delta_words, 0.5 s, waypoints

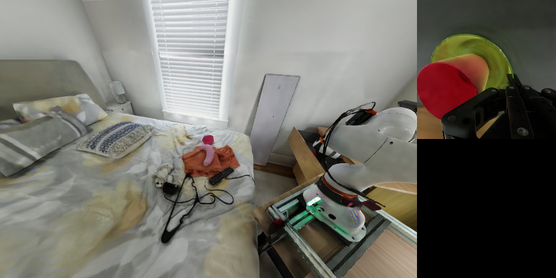R 1055 803 847, 9 96 25, -32 27 -91, 3. Camera 693, 2 56 83, 100 -3 0

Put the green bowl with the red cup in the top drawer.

R left 4 down 7 near 1 tipaway 1 open 11
